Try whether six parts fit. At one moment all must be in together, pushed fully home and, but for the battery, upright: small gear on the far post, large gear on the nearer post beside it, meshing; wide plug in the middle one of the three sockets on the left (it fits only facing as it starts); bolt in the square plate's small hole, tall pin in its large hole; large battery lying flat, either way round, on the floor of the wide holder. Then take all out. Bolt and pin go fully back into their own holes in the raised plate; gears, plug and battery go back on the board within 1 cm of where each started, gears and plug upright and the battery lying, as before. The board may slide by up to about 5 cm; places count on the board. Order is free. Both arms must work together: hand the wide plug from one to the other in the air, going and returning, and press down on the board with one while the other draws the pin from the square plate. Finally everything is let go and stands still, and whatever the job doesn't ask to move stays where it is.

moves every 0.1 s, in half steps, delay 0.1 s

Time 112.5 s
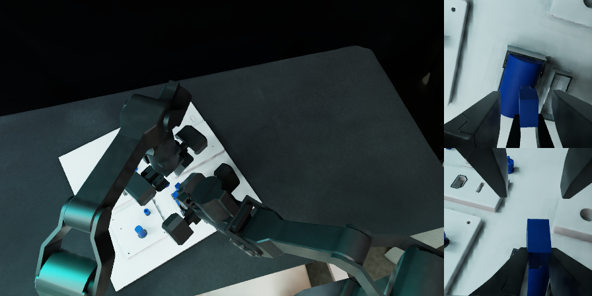C561 R473686325439556556568501573009 L470678329500600500567500574028

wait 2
L487508500498496499500
L454518504495488496500
L410532505492478493500
L371544501487468487500
L352552488487462483500
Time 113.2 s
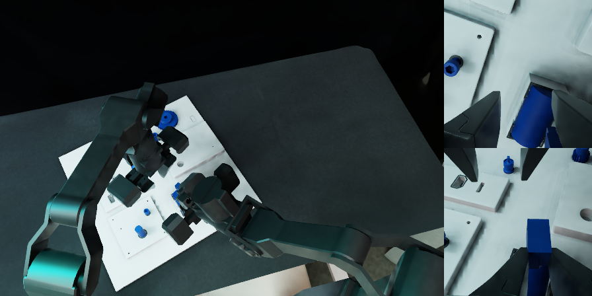C561 R473686325439556556568501573009 L457682329504600496559501581028

L349552472489460482500
L360552459492460480500
L381544453494464481500
L409534457497472484500
L446520471499482491500
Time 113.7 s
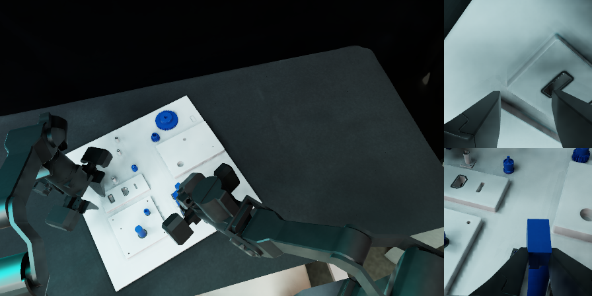C561 R473686325439556556568501573009 L423694321522597492529501596028

L480506489499492496500
hold
hold
hold
hold
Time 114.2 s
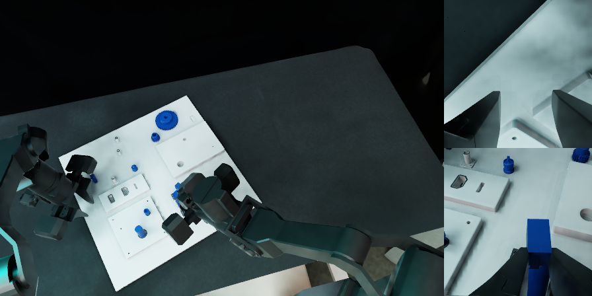C561 R473686325439556556568501573009 L418695319525597494523500597028

R498500512500502500492
R489498545500506500492
R480498590502512501492
R479500632502516501492
R488510661501518498492
R502518676500518500492
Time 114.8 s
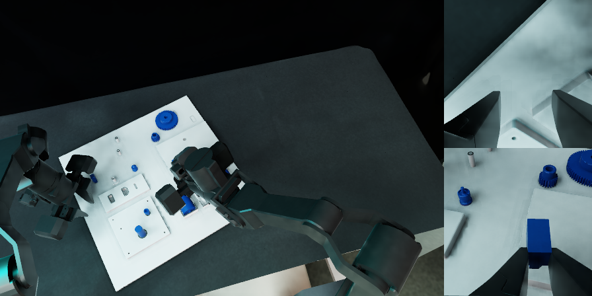C561 R470686345444556561574501567009 L418695319525597494523500597028

R519530675502520501492
R531534658503518499492
R532532625501514498492
R522520577500508500492
R511508531
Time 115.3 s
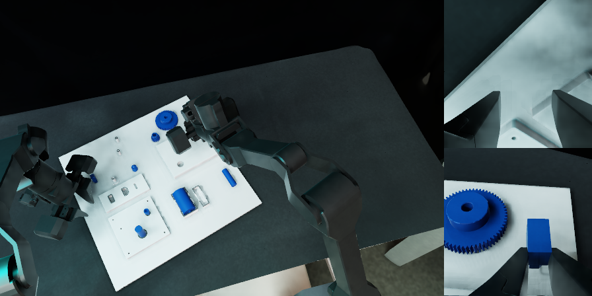C561 R476694382454556569583500556009 L418695319525597494523500597028

R501504504
hold
hold
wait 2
R502510501
R500516500
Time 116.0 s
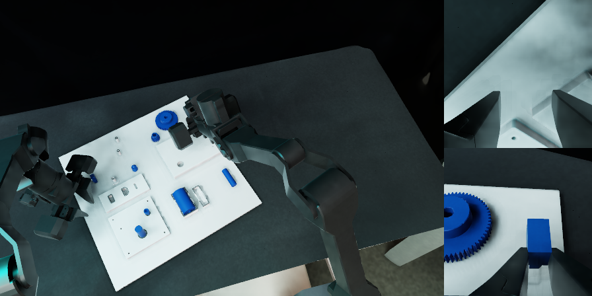C561 R476695384454556569583500555009 L418695319525597494523500597028

R501522503
R501520503
R500512500
R500508500
R501506503
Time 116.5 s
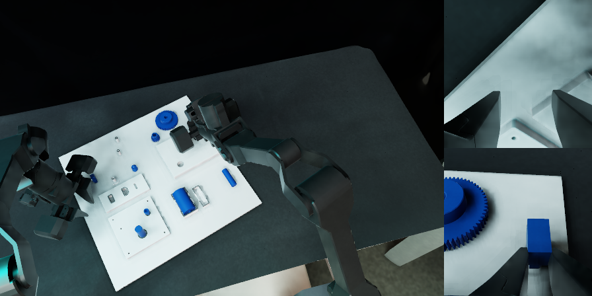C561 R477699384454556569583500555009 L418695319525597494523500597028

R500508500
R500506500
hold
hold
R500500500501500498514
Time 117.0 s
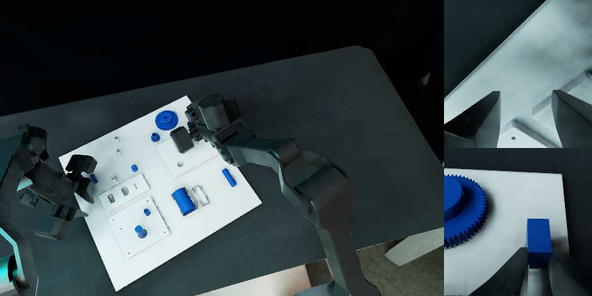C561 R477700384454556569583500555009 L418695319525597494523500597028

R500500500501500498513
R500502500500500500512
hold
hold
hold
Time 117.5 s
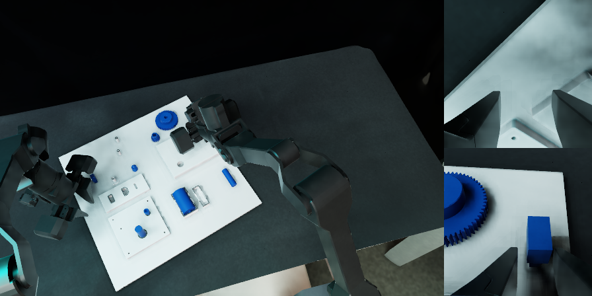C561 R476700384454556569583500555020 L418695319525597494523500597028

hold
R500488500
R502476501
R500476500
R498476499502498501515
R500474500500500500515
R500472500500500500505
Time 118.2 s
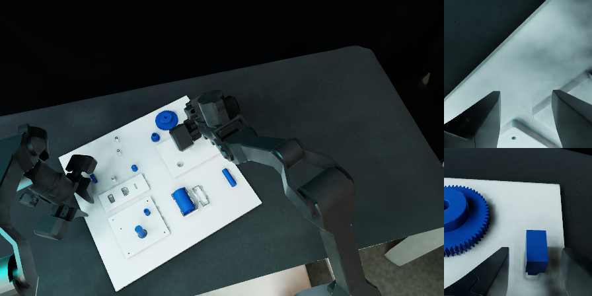C561 R477696384454556569583500555033 L418695319525597494523500597028

R499478502
R500494500
hold
hold
R479498474496494499500
R430498402488478492500
